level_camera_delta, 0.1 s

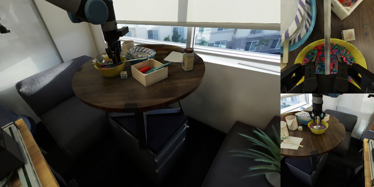R -161 287 709, 0 100 -1, -27 -1 -96, 40. Camera 361, -7 60 80, 99 11 0

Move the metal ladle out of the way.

R501501499501500500460
